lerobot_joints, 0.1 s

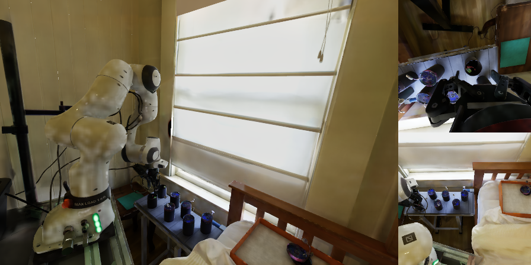R joints 41 37 -3 -145 -6 181 41, 315 263 -42, 0 -1 -100, -8 100 -1, 88. Camera -13 -613 556, 59 78 -22, 81 -58 7
{"j1.pos": 41.4, "j2.pos": 36.9, "j3.pos": -3.1, "j4.pos": -145.1, "j5.pos": -5.9, "j6.pos": 181.4, "j7.pos": 41.5, "grip.pos": 100}

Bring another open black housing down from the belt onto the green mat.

{"j1.pos": 41.6, "j2.pos": 42.2, "j3.pos": -3.1, "j4.pos": -142.2, "j5.pos": -5.7, "j6.pos": 183.8, "j7.pos": 41.6, "grip.pos": 93}
